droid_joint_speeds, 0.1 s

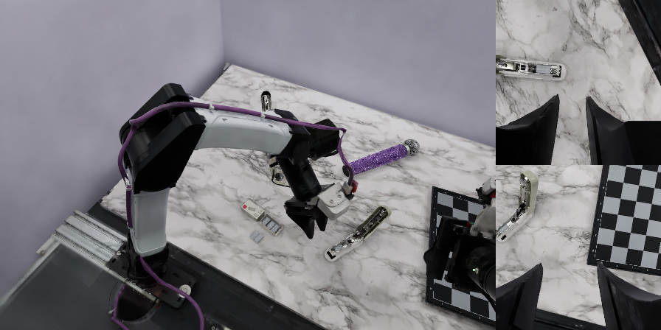R joints 25 50 49 -42 8 7, 234 -209 195, 71 20 -68, 27 -96 1, 59. L joints -35 106 74 -48 51 75, 230 12 100, -36 -69 -62, -90 44 3, 29. Camera -111 -6 726, 54 29 -79, 47 -88 -1

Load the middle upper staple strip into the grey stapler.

[0.00, 0.00, 0.00, 0.00, 0.00, 0.00, 0.29, 0.28, -0.42, -0.59, 0.06, -0.02, 0.05, 0.60]
